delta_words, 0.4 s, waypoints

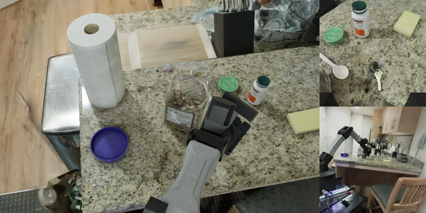R 195 752 392, 54 65 53, 71 -1 -71, 38. Camera 817, 0 83 56, 100 -1 0

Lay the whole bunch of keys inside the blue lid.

R right 11 up 10 away 2 tipaway 2 cw 3 tipright 1 close 1
